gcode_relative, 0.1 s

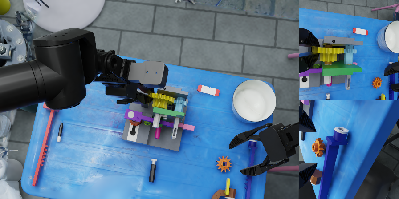R 240 -225 43, -28 64 -71, -92 -40 0, 58. L 388 10 121, -7 -43 -90, -98 18 -1, 11. Camera 172 0 1089, 21 0 -98, 1 -100 0

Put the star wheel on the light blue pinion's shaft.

T1 G91 G1 X0.0 Y0.0 Z0.0 A0.0 B0.0 C0.0 S56.8
T2 G91 G1 X0.1 Y-0.4 Z0.7 A1.4 B-0.3 C-0.2 S0.0
